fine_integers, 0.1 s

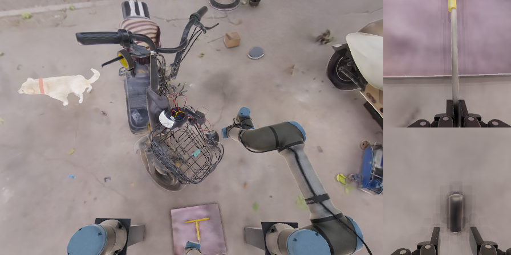R 741 -312 45, 0 0 -100, -99 -13 0, 37. L -166 -47 94, 19 3 -98, 13 -99 0, 9. Camera 77 21 1467, 43 1 -90, 2 -100 0
74093,-31233,4489,-23572,20761,-39,3723,-16624,-4740,9404,-31028,-2059,-3077,891

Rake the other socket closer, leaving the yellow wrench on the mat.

74115,-31231,4509,-23543,20766,-55,3710,-14608,-4599,15533,-31168,-2063,-2011,0
